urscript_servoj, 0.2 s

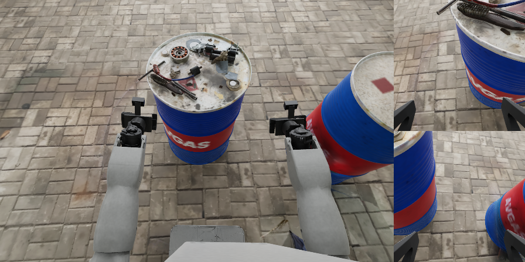R joints 7 -8 -1 97 1 -41 -1, 587 -301 108, 77 -12 -63, -1 -99 17, 89. L joints -7 9 1 -98 0 39 -1, 593 304 124, 79 10 -60, 1 -99 -16, 89. Torso joints -40. Base. Head 0 64. Camera 162 59 834, 45 1 -89, 1 -100 -1
servoj([0.1140, -0.1476, -0.0127, 1.6955, 0.0146, -0.7089, -0.0165]) # right
rq_move(2) # right
servoj([-0.1154, 0.1578, 0.0181, -1.7169, 0.0008, 0.6863, -0.0096]) # left
rq_move(2) # left
set_torso([-0.040])
set_base([0.000, 0.000, 0.0000])
set_head([-0.0001, 1.1091])

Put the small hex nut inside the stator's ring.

set_base([0.010, 0.001, 0.0000])
